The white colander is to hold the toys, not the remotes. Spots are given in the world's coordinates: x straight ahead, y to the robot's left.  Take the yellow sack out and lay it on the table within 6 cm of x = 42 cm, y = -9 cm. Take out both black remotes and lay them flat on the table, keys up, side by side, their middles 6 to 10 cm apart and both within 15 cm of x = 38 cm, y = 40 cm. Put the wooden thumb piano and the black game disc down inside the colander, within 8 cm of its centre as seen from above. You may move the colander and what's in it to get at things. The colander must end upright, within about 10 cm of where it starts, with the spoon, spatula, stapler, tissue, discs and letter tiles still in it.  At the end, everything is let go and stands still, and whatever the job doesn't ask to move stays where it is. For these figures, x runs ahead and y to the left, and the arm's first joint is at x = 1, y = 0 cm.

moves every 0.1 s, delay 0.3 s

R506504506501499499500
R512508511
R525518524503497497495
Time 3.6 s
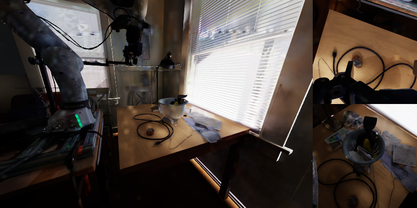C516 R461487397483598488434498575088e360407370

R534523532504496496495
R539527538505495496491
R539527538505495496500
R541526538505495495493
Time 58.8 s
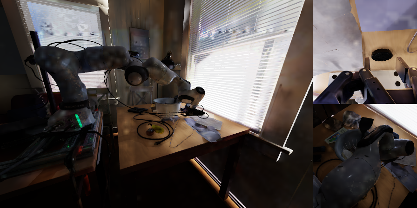C516 R565591479493577564401501489044e466493404

R500500500500500500460
R500501499500500500469
R500501499500500500470
R500501499500500500470
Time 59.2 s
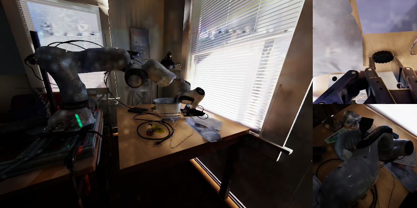C516 R566592480493576564401501489031e465495404

R500493496
R501485492
R503472480
R505465472
R506460463
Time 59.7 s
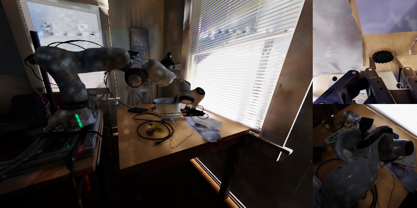C516 R566591479493577564401500489030e466493403

R506457461
R502454465
R499455470
R489456483496503500490
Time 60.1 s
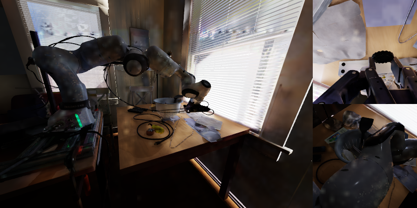C516 R569576466493577564401501489030e468478395

R483455492492506500490
R471453504488508499490
R467453508487508499490
R463467512487506499490
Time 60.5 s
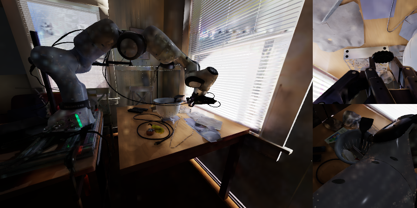C516 R568557455495579562400500492030e464459388

R462477516488504499490
R459493523488501499490
R455501528487499499490
R454506532487498500490
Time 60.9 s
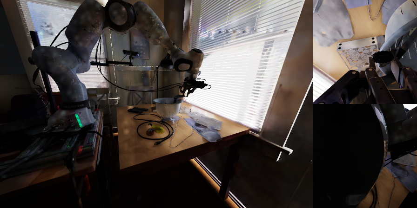C516 R553539460500589546400500501030e451433395

R456508531488498499490
R464507525490498499490
R470506520491499499490
R479503514493500499490
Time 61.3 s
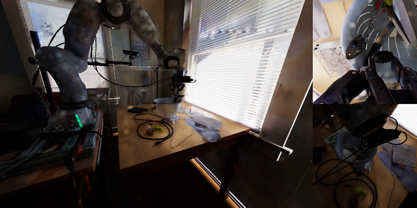C516 R534541474499596529400500498030e442425404

R484502510495500500490
R489501505497499500490
R493501503
R496500502
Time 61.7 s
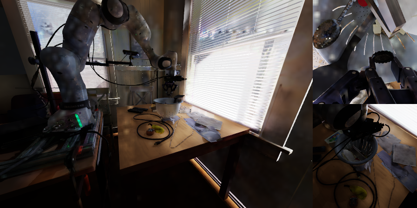C516 R525543481500598520400500496030e438424409

R498499501
hold
hold
hold
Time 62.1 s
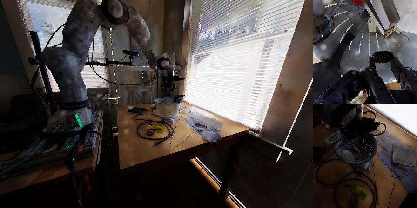C516 R522543483499598518400500496030e438424411

hold
R499509501499499500490
R499520502498497500490
R500535505497495499490
R501542506497493499490
R501542507498496500490
R502538506500498500490
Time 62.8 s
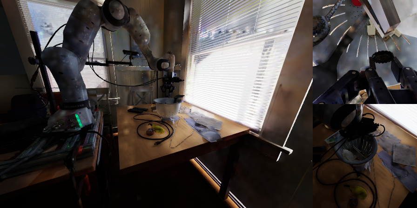C516 R521548483499599516400500493030e439426412

R503532505
R501530505
R501523505
R501518504
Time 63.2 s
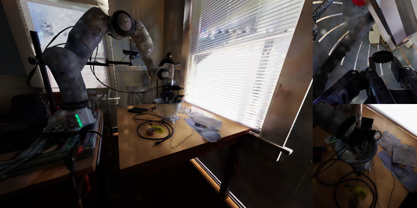C516 R521567486498599514401500487030e446435417

R502511502
R502508501
R502504501500501500514
R501502501500501500509
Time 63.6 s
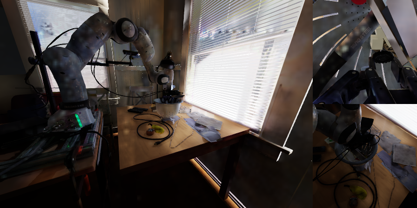C516 R521574487498599514401500487030e448440419

R501500501500500500509
hold
hold
hold
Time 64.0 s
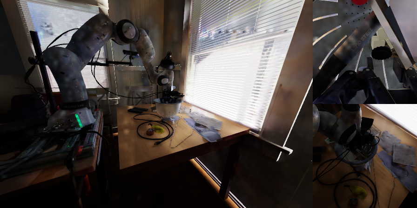C516 R521576487498599514401500487039e449441419

hold
hold
R500490498
R500479497
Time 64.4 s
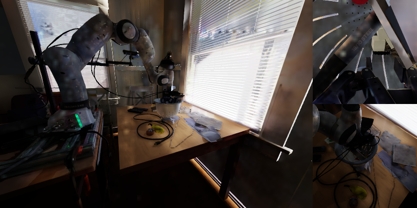C516 R521576487498599514401500487039e448440419

R500459494
R499448492500501500500
R498448491500502501500
R496454490499504501500
R495468486499505501500
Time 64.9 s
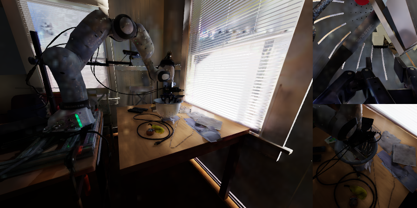C516 R522565486499599514401501487039e446435417

R493475480499505500500
R488486467498506500506
R484492459498508500506
R480496451497509500511
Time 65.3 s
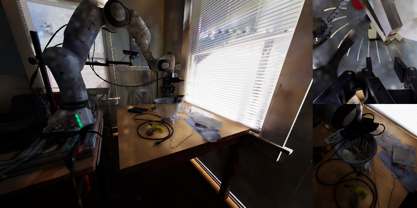C516 R522547481499599513400500493039e438425412

R479496447497510500506
R478496445497510500515
R478497445498510500509
R477503446498510500508
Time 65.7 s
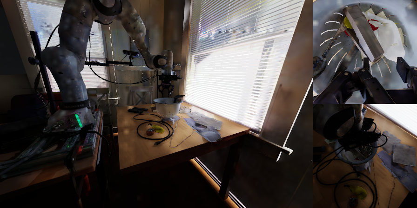C516 R515544463499600508400499505049e430416406

R477507447498509499500
R475515450498507499500
R475520451498506499500
R475524452498505500500
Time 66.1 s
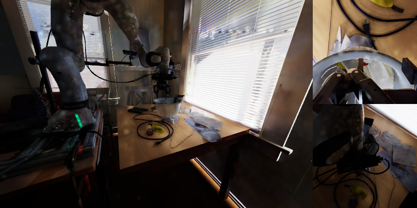C516 R505544438500600504402499521061e420409398

R476524453499505499500
R477521457499504499500
R479519461499504499500
R485518471499503500500
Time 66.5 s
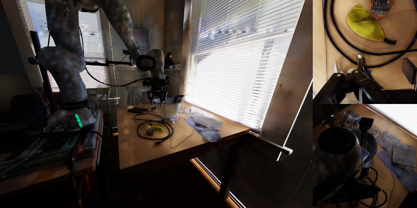C516 R496552420500600502404499529061e416407394

R490519479499502500500
R494524489
R497528494
R499525498
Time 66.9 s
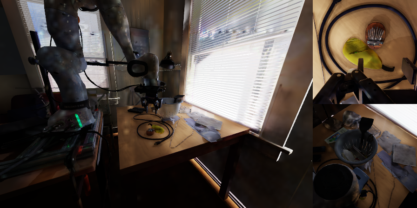C516 R488560406500600500406500534061e417407392

R501519499
R501511500
R500508501
R499504501
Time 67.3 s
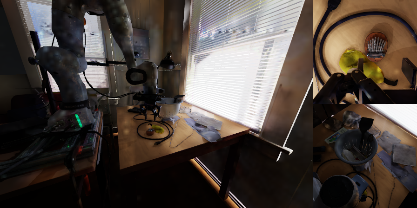C516 R487570403500600499406500534061e426411393

R500502501
hold
hold
hold
